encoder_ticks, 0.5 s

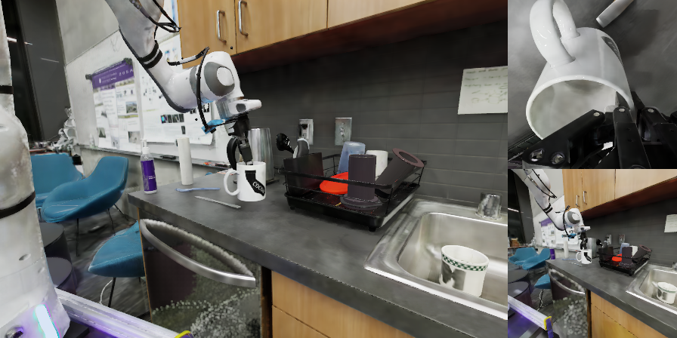R joints -21 2 3 -131 -18 142 56, 526 -204 248, 10 -22 -97, 88 48 -2, 8. Camera -178 -491 394, 91 36 -19, 36 -93 -3
1807,2069,2079,561,1847,3660,2683,8

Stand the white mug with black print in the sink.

1776,1933,1986,392,1932,3760,2323,0
